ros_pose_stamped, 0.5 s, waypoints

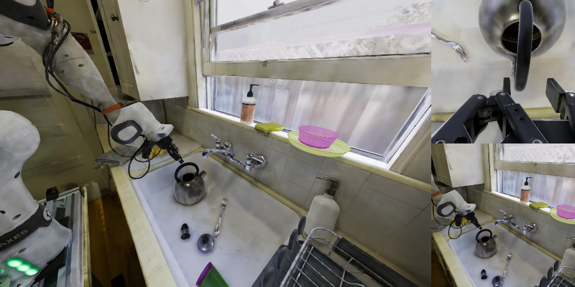R 495 125 81, 46 -18 -87, 25 97 -7, 46. Camera 238 -462 500, 58 67 -46, 76 -65 1
pose: {position: {x: 0.4951, y: 0.1252, z: 0.0810}, orientation: {x: 0.112, y: 0.960, z: -0.067, w: 0.246}}
gripper: {position: 0.0456}

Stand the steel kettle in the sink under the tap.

pose: {position: {x: 0.5293, y: 0.1099, z: 0.0358}, orientation: {x: 0.105, y: 0.957, z: -0.074, w: 0.259}}
